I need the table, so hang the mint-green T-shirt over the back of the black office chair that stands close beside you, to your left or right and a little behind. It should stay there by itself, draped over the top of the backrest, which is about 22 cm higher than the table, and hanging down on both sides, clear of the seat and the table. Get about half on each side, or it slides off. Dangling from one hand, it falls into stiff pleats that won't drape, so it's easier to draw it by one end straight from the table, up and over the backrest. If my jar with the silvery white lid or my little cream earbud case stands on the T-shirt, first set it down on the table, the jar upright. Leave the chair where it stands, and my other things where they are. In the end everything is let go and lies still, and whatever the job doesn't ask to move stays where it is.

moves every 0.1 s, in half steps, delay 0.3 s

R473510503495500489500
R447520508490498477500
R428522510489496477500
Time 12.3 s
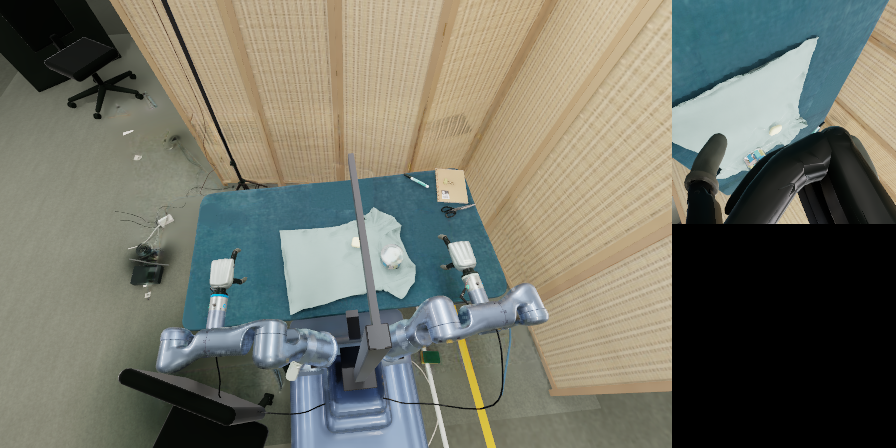C559 R596783382431566531492450587100e623715309 L400776368551565556484443581098e388712287

R432522511489498477500
R431524508488498479500
R427524508486498478500
R426524510487498476500
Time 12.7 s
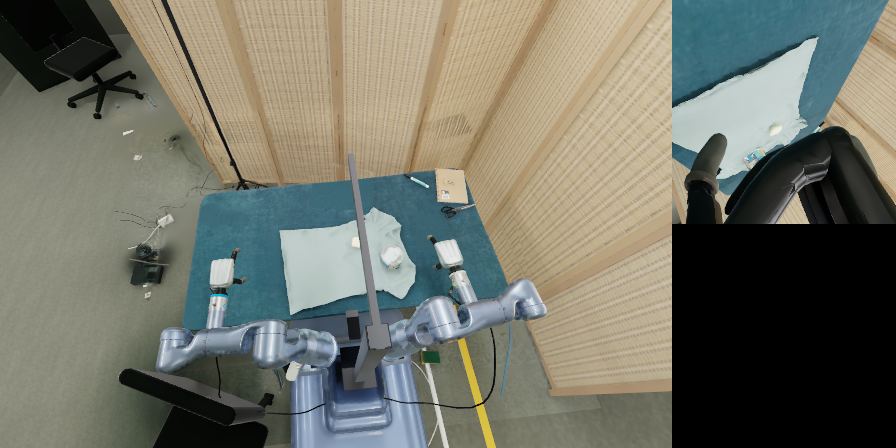C559 R586787384444578526483458589100e623715313 L400776368551565556484443581098e388712287

R426524510488498479500
R427524508488498479500
R427524508486498478500
R426524510486498478500
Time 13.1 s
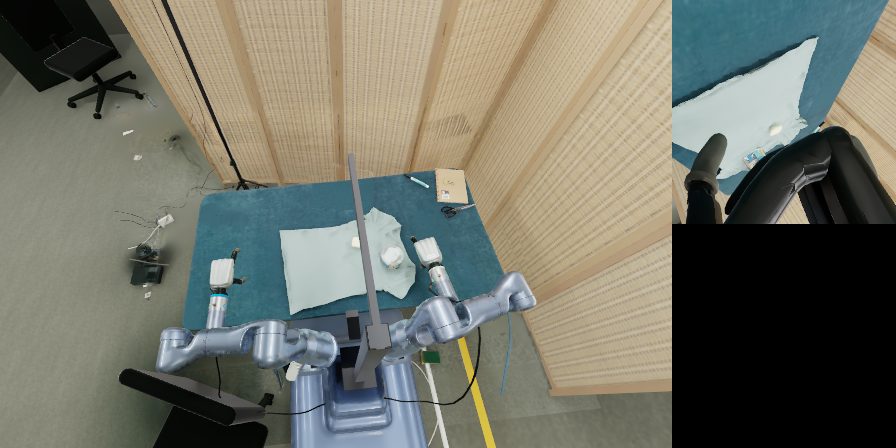C559 R573792386460590519474470592100e619720320 L400776368551565556484443581098e388712287

R426524510488500479500
R453514505493500489500
R457512503493500491500
R463514506494500483500
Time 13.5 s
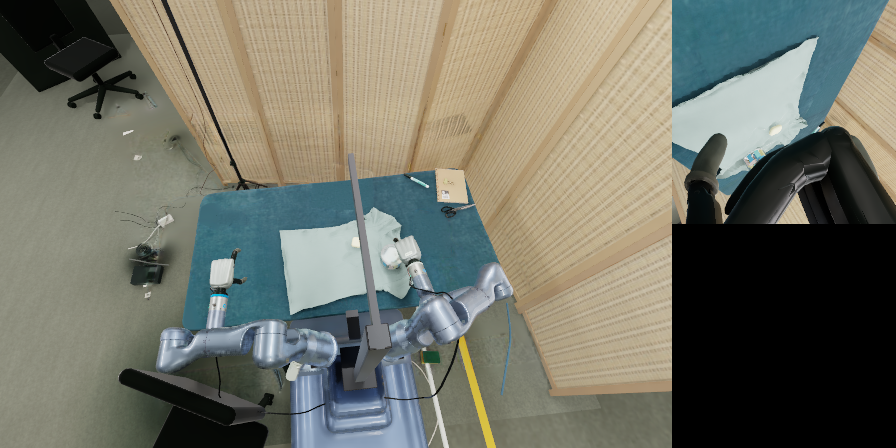C559 R560797388478597510468483593100e611729331 L400776368551565556484443581098e388712287

R451514505493498487500
R475510503495500493500
R479508504497500494500
R481508504497500492500
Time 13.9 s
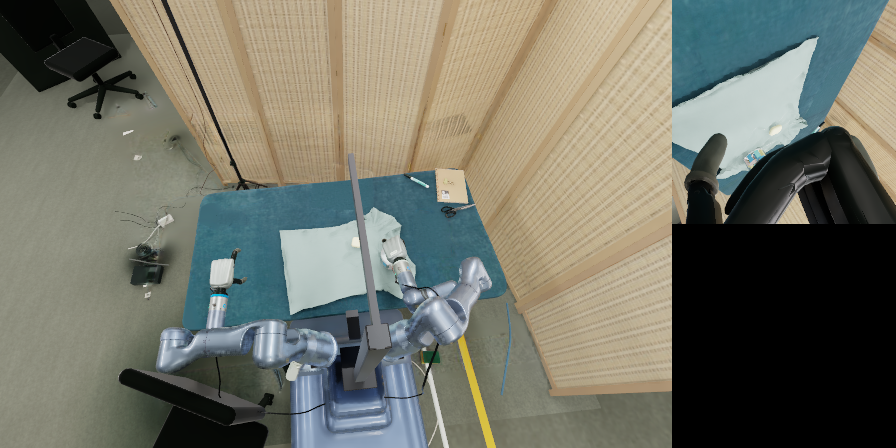C559 R551800389488599506466491594100e602736338 L400776368551565556484443581098e388712287

R475508503497500494500
R483506504497500494500
R484506502497500494500
R486504502
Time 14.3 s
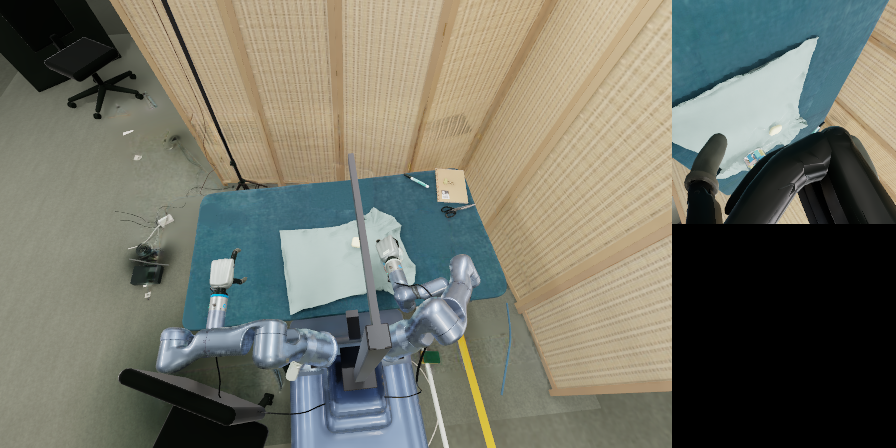C559 R546802389494600503465495594100e595739342 L400776368551565556484443581098e388712287

R486504500498500496500
R488506503497500494500
R490504501
R496502502
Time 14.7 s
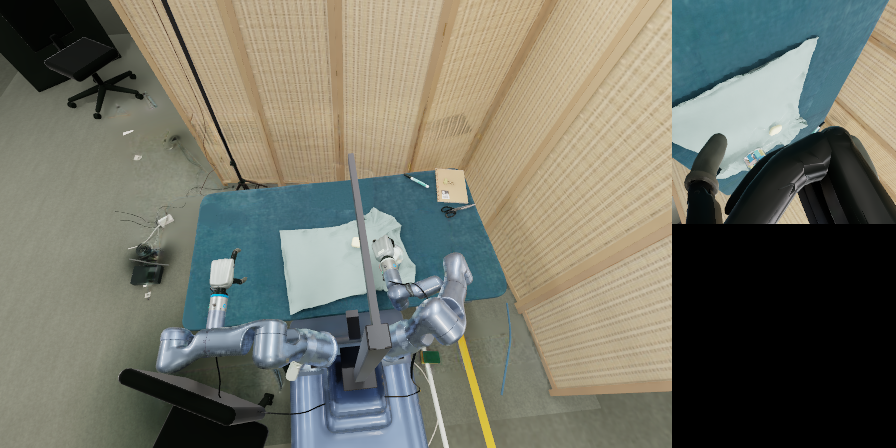C559 R543803390498600501465498594100e591740344 L400776368551565556484443581098e388712287

hold
hold
hold
hold
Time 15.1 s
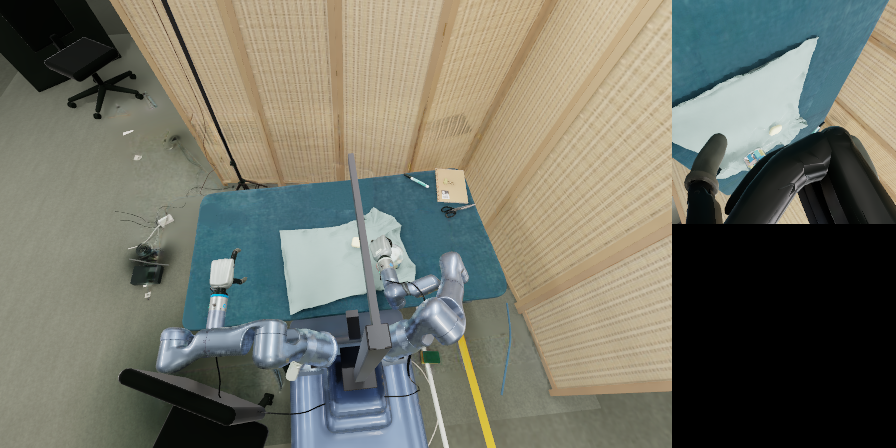C559 R542803390500600500465500594100e588741345 L400776368551565556484443581098e388712287

R504522500
R508540503
R510534501
R510524503
R512522503
R514524502
R510518503
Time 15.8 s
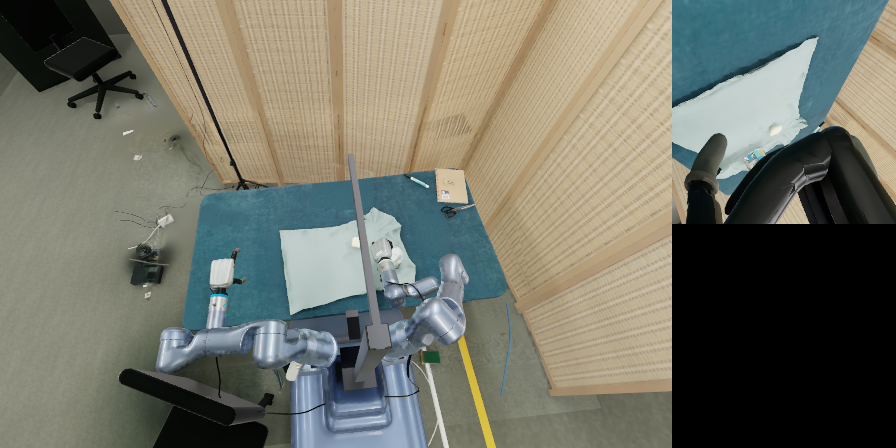C559 R543809391500600500465500594100e589743344 L400776368551565556484443581098e388712287

R510510503
R512504503
R515500506
R517500508
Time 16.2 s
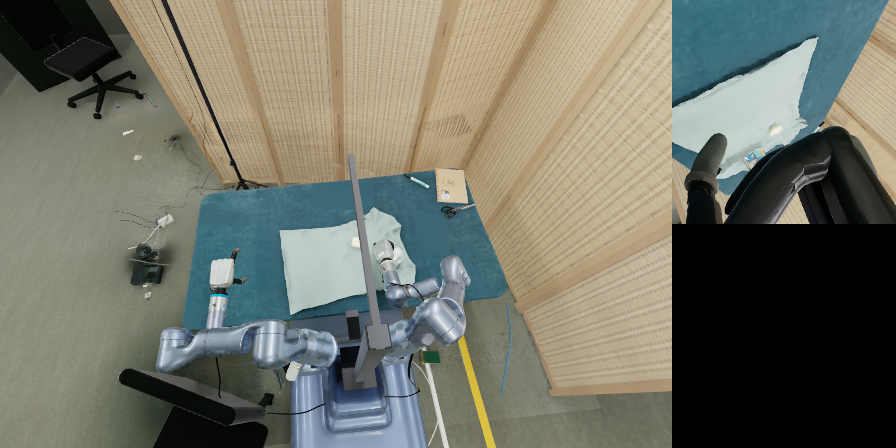C559 R545813391500600500465500594100e590743343 L400776368551565556484443581098e388712287

R515500508
R511500505
R508498503502498500460
R504500500502498500460
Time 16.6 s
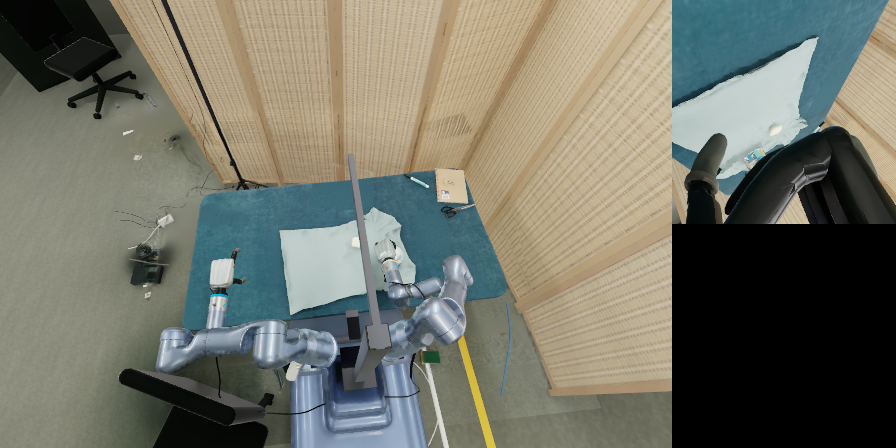C559 R548813392500600499465500594100e592742343 L400776368551565556484443581098e388712287

R504500500500500498475
R502500500500500498475
R502500500500500500475
hold
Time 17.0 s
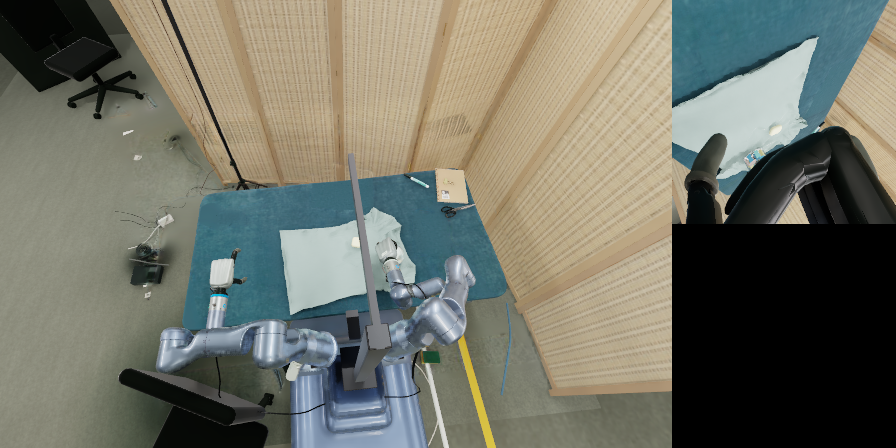C559 R549813393500600500464500593089e593741342 L400776368551565556484443581098e388712287

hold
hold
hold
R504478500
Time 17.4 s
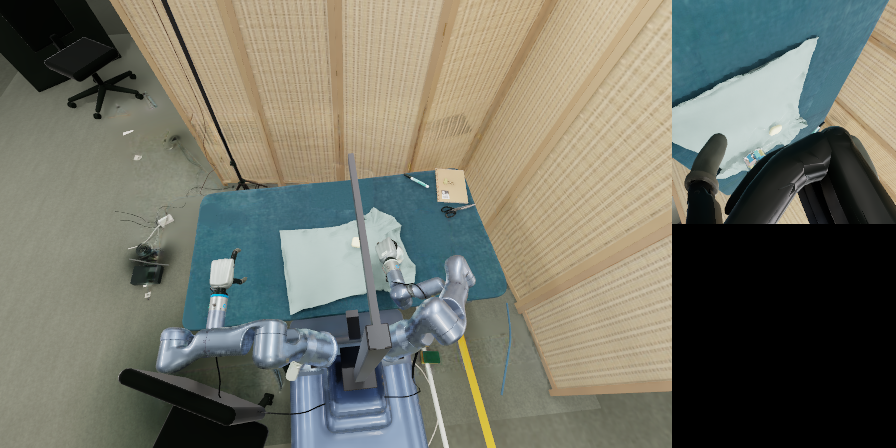C559 R549813393500600500464500593089e593741342 L400776368551565556484443581098e388712287

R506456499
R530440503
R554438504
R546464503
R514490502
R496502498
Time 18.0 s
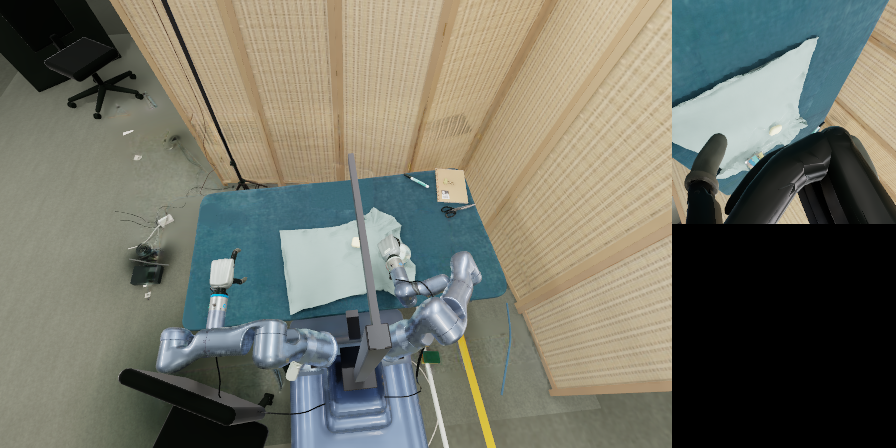C559 R553805392500600500464500593060e597736343 L400776368551565556484443581098e388712287

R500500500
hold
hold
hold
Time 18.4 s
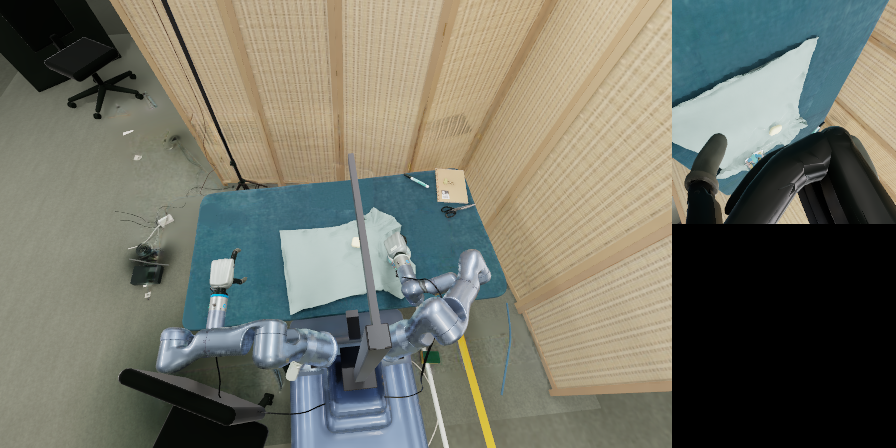C559 R557802393500600500464500593058e601731343 L400776368551565556484443581098e388712287

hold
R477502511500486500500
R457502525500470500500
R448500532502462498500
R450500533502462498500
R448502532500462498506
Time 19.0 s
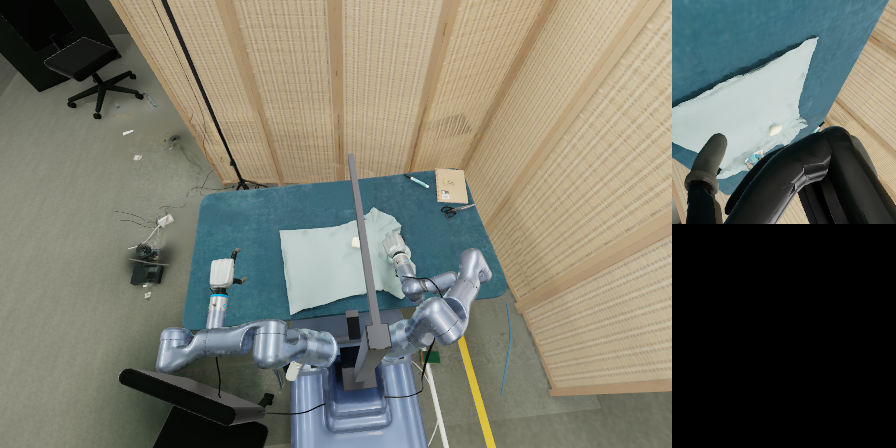C559 R553802394499600499459500591058e601729343 L400776368551565556484443581098e388712287

R450502533500462498506
R450506533502464498507
R452508531502464496506
R450512531502462496507
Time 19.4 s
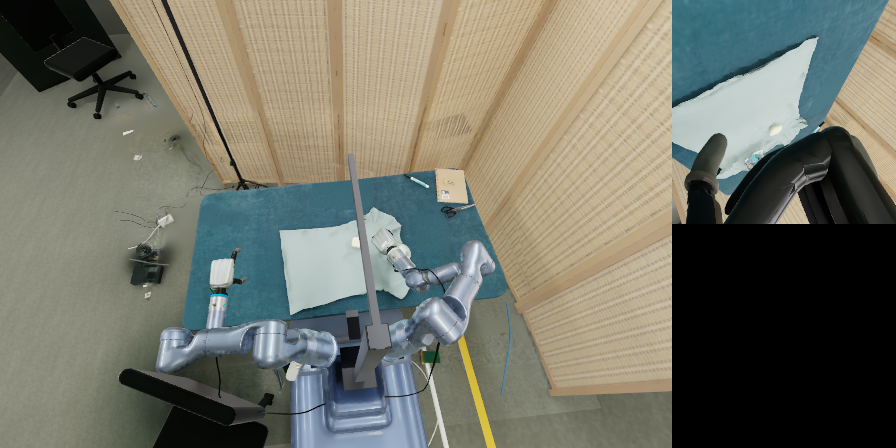C559 R544803400499600500439500579058e601722346 L400776368551565556484443581098e388712287

R448514532502464498506
R448520532502464498507
R447524528502464496506
R455524527503466494507
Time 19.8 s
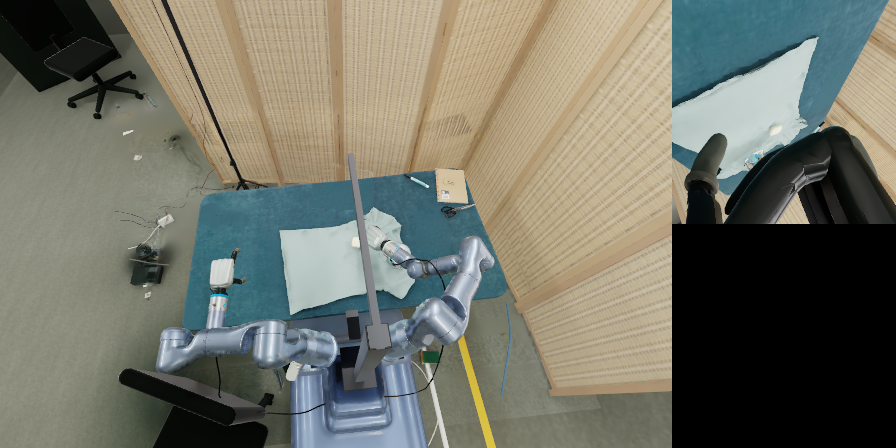C559 R533805407499600500420499559062e599719349 L400776368551565556484443581098e388712287

R461522524504470496506
R471518523507474495505
R483512510505484494500
R483508508504486496506
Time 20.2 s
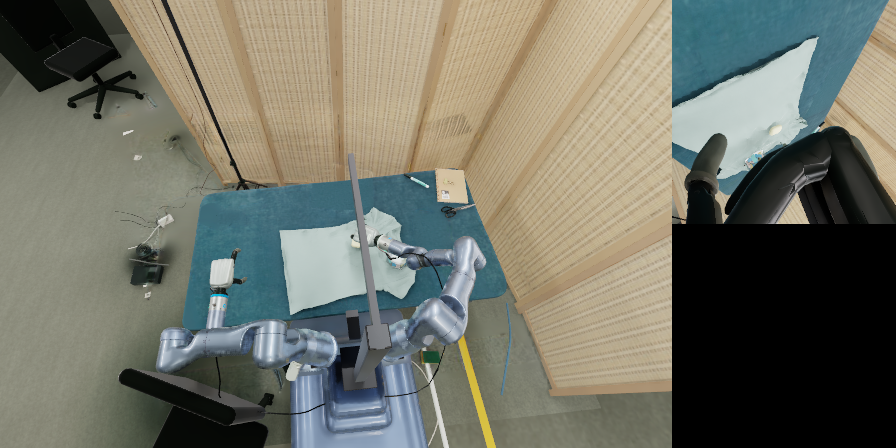C559 R523809412498600498409499541065e595722351 L400776368551565556484443581098e388712287

R483510506502488500506
R485510508502488498505
R485508506502490498500
R487508507502490498500
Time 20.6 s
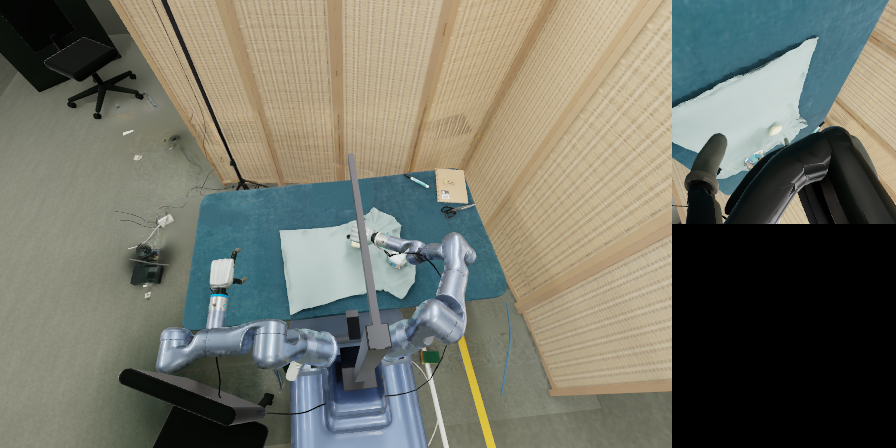C559 R519811415499600499405499532067e589722354 L400776368551565556484443581098e388712287

R487508505500490498500
R489508505502490498500
R487506505502492498500
R492506499
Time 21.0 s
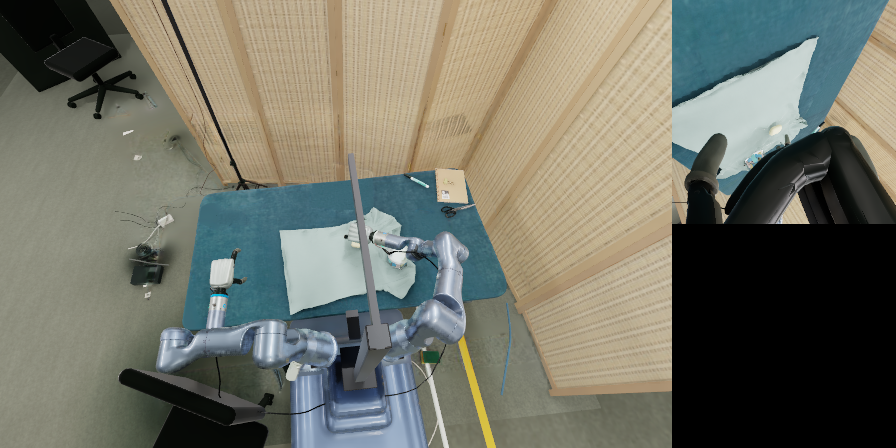C559 R516813417499600499403499525068e583723356 L400776368551565556484443581098e388712287

R496502500
hold
hold
hold
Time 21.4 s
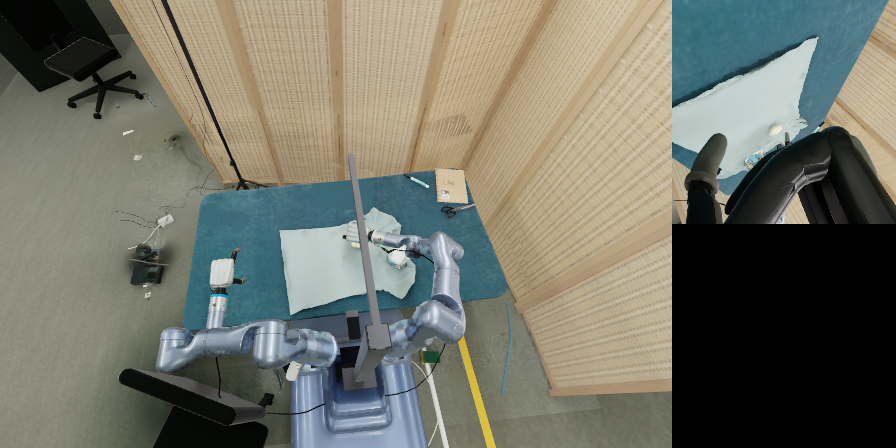C559 R515814417500600500402500522068e580724357 L400776368551565556484443581098e388712287

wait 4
R500522500
R500540500
R501542494
R500532496
R500526500500498500500
R502524498
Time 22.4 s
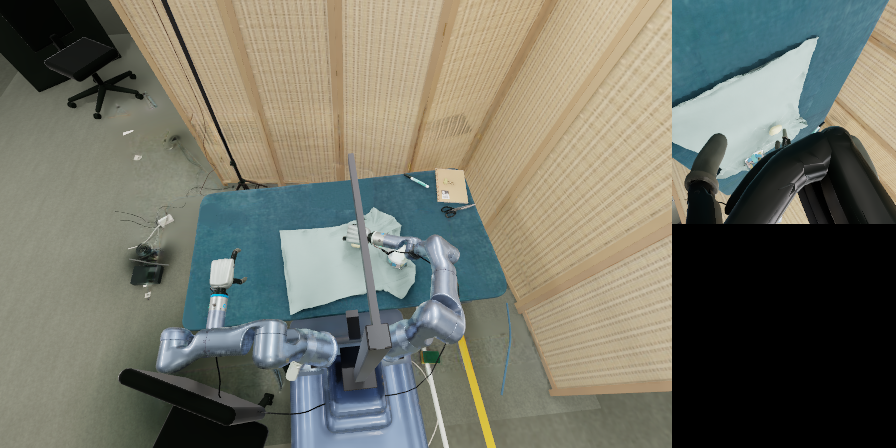C559 R515819417500600500402500521068e578728356 L400776368551565556484443581098e388712287

R500520498
R500516498
R500514500
R502514500
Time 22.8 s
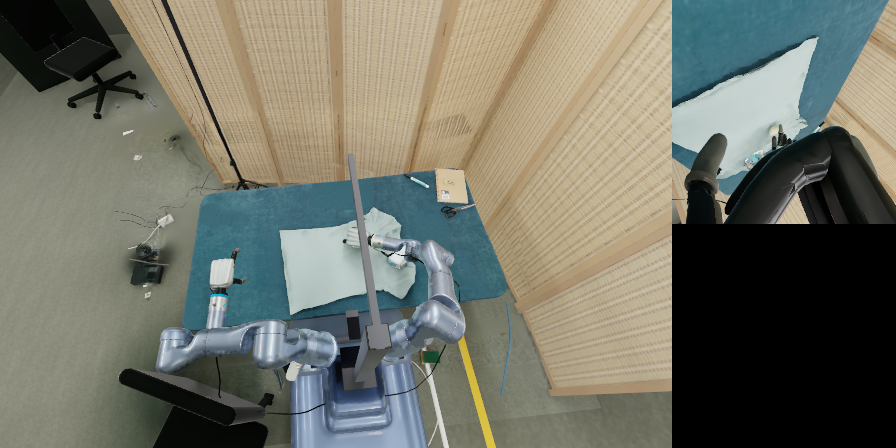C559 R515824417500600500402500520068e575734355 L400776368551565556484443581098e388712287

R502514498
R500514498
R500508498
R502508496
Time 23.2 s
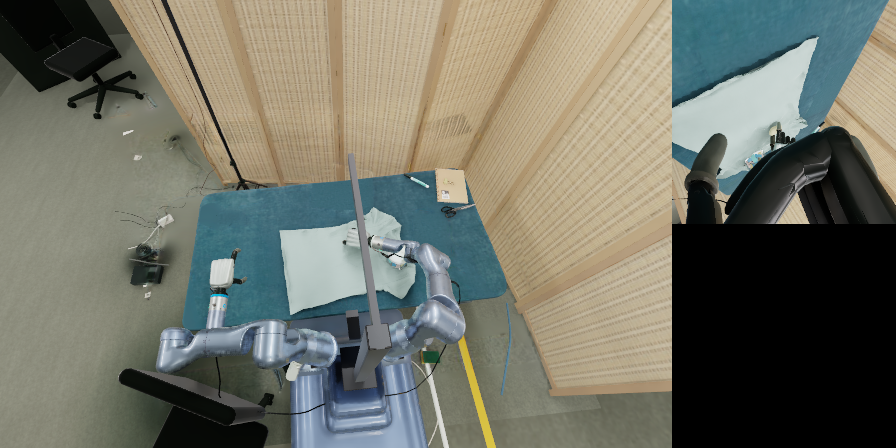C559 R515826417500600500402500520068e573737354 L400776368551565556484443581098e388712287

R502506496
R502506496
R502506496
R502506496
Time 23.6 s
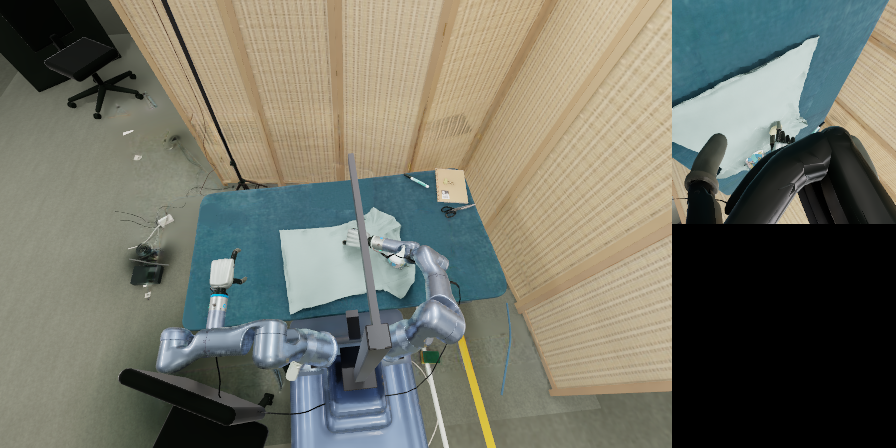C559 R514827418500600501402499520068e572738353 L400776368551565556484443581098e388712287

R502506496
R502506496
R502504496
R502504496
R502504496
R502504496
R502504496
R502504498
R502504498
R502504498
R502504498
R502504498
R502508498500500500491
R502514498500500500491
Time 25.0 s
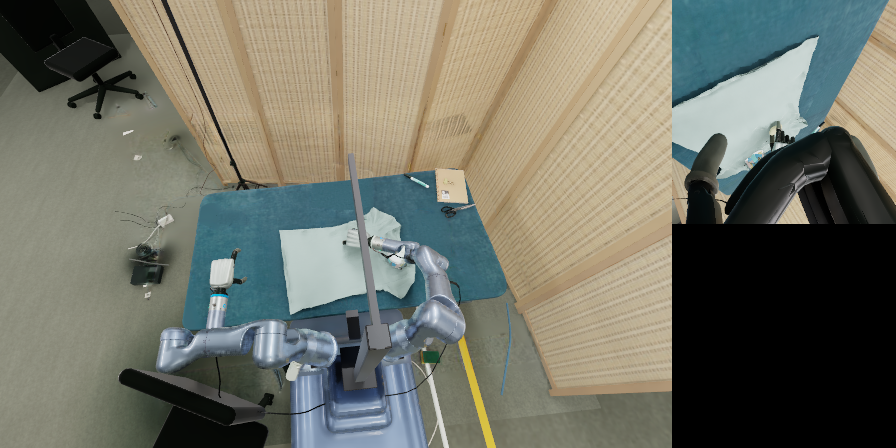C559 R514827418500600500402499520068e572739353 L400776368551565556484443581098e388712287

R502512496
R503512494
R505512494
R505512494
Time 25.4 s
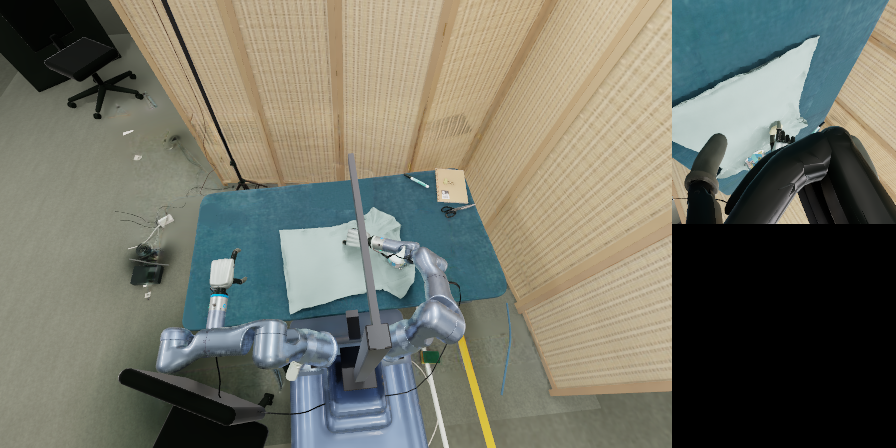C559 R514827418498600501402498520066e571740352 L400776368551565556484443581098e388712287

R505510492
R505510492
R505512494
R505512494
